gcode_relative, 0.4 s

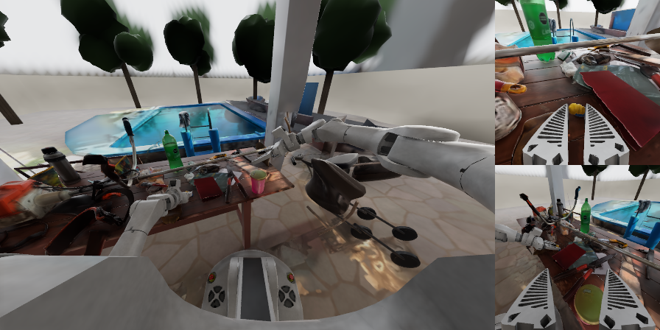R 463 -30 276, 27 79 -54, 94 -33 0, 119. L 430 406 37, 82 8 -56, 10 -99 0, 36. Base. Camera -239 23 634, 86 0 -50, 0 -100 0

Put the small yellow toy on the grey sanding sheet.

T1 G91 G1 X0.0 Y0.0 Z0.0 A0.0 B0.0 C0.0 S119.7
T2 G91 G1 X0.2 Y-1.3 Z3.0 A0.1 B0.0 C-0.2 S31.9
